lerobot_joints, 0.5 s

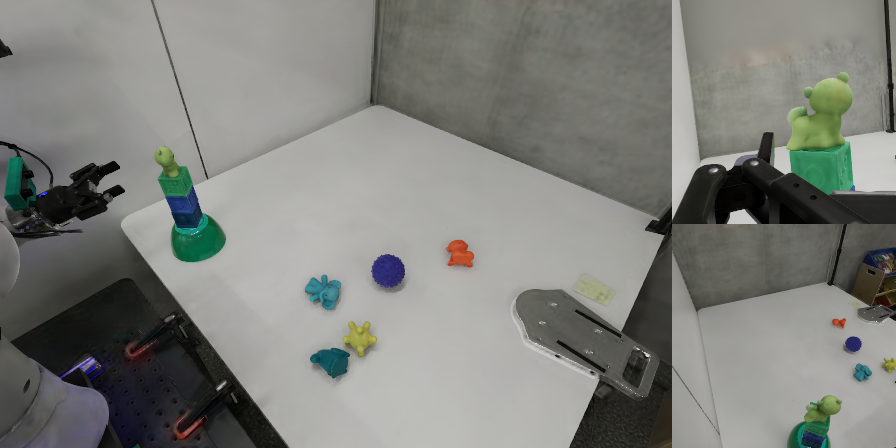R joints 83 50 4 -115 -81 70 -8, 300 407 269, 92 -30 25, -29 -95 -10, 88. Camera 177 -394 723, 52 51 -68, 70 -72 0
{"j1.pos": 82.8, "j2.pos": 50.0, "j3.pos": 4.4, "j4.pos": -115.1, "j5.pos": -80.9, "j6.pos": 70.1, "j7.pos": -8.2, "grip.pos": 100}

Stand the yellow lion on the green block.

{"j1.pos": 83.9, "j2.pos": 50.0, "j3.pos": 4.5, "j4.pos": -114.5, "j5.pos": -80.3, "j6.pos": 67.9, "j7.pos": -10.2, "grip.pos": 100}
